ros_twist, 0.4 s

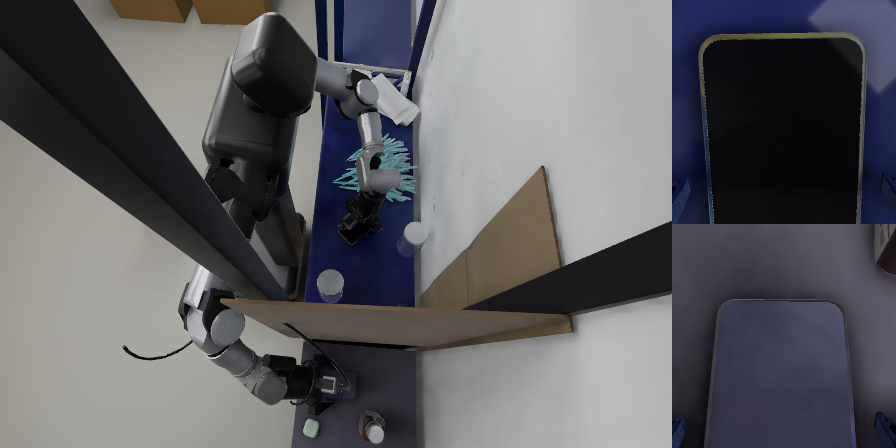R 232 -612 13, 67 -1 -74, -1 -100 0, 100. L 282 -57 16, -18 -19 -96, -72 70 0, 102. Camera 235 -549 1176, -3 39 -92, 100 8 0

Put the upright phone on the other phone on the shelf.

right_twist: {linear: {x: -0.005, y: 0.000, z: 0.026}, angular: {x: 0.01, y: -0.01, z: 0.00}}
right_gripper: {position: 0.101}
left_twist: {linear: {x: 0.000, y: 0.000, z: 0.027}, angular: {x: 0.00, y: 0.00, z: 0.00}}
left_gripper: {position: 0.103}
